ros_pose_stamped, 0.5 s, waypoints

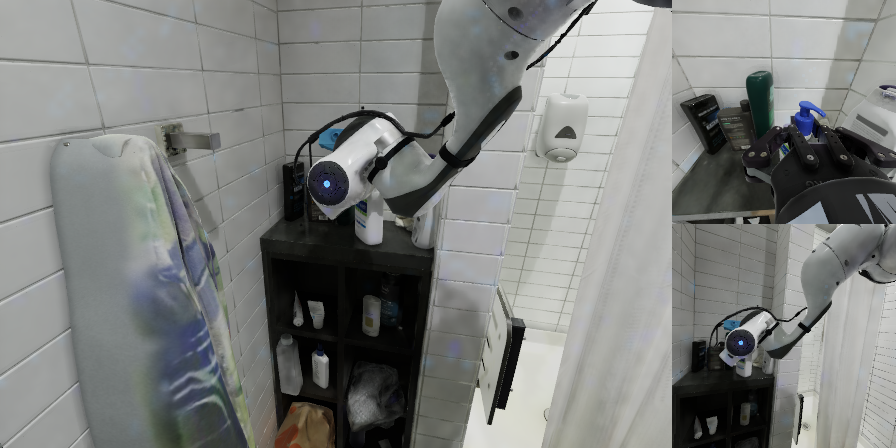R 677 333 451, 95 -25 -21, -25 -97 1, 31. Camera -140 386 663, 92 3 -38, 4 -100 0
pose: {position: {x: 0.6770, y: 0.3327, z: 0.4507}, orientation: {x: 0.772, y: -0.094, z: 0.623, w: 0.085}}
gripper: {position: 0.0310}

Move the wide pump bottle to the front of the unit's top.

pose: {position: {x: 0.6657, y: 0.3301, z: 0.4539}, orientation: {x: 0.766, y: -0.100, z: 0.630, w: 0.080}}
gripper: {position: 0.0003}
